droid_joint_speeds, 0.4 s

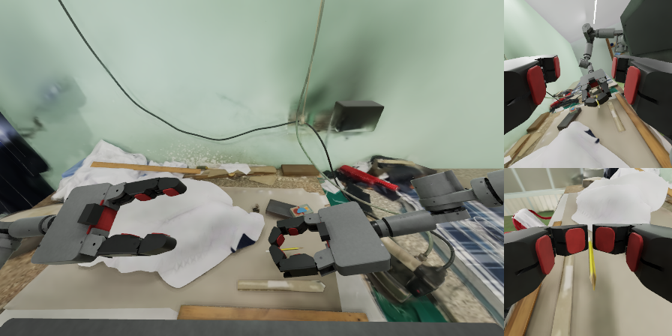R joints 27 69 -65 -95 55 -44 42, 410 -46 98, 4 92 -40, 100 -6 -4, 1. L joints -49 33 115 -109 -32 -97 4, 386 180 297, -2 -98 18, -91 -5 -41, 106. Torso joints 501. Base. Camera 131 -1 597, 82 1 -58, 1 -100 0

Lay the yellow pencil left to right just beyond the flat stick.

[-0.23, 0.00, 0.04, 0.13, -0.05, -0.02, -0.09, 1.00, 0.00, 0.00, 0.00, 0.00, 0.00, 0.00, 0.00, 0.00, 0.000, 0.000, 0.000, 0.000]
